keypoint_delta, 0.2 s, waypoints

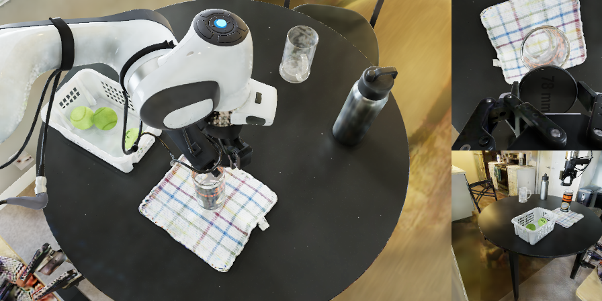R -7 692 345, 0 100 -1, -60 1 80, 78. Camera 950, 0 89 45, 100 0 0

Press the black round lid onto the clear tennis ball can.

R495502495479501534525500471
